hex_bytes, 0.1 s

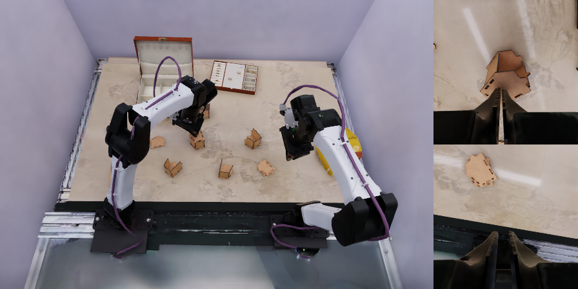R 259 802 383, -6 97 24, 97 0 23, 14. L -70 878 509, -22 97 5, 32 2 95, 3. Camera 960, 2 88 47, 100 -2 0

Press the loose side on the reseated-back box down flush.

800800800800800800D6A8027FD7F4800800800F90
